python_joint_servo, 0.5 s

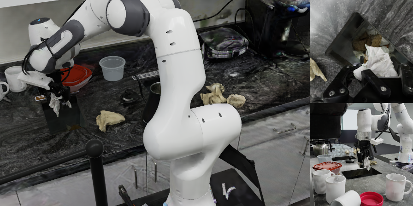R joints -1 31 29 -104 -20 130 86, 585 273 54, -1 -1 -100, 76 66 -1, 61. Camera -609 353 864, 76 -31 -58, -38 -92 0
arm.servo_j([-0.020, 0.548, 0.508, -1.817, -0.348, 2.273, 1.498])
arm.gripper.move(0.061)

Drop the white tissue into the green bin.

arm.servo_j([-0.020, 0.545, 0.507, -1.823, -0.348, 2.273, 1.498])
arm.gripper.move(0.087)
